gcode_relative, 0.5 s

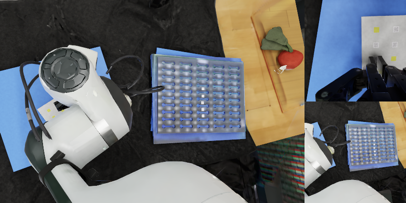R 512 271 33, 0 -1 -100, -63 77 -1, 6. Camera 448 238 720, 10 -25 -96, 5 -96 26

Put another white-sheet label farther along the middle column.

G91 G1 X11.8 Y-51.6 Z54.6 A0.1 B0.0 C-5.1 S0.1
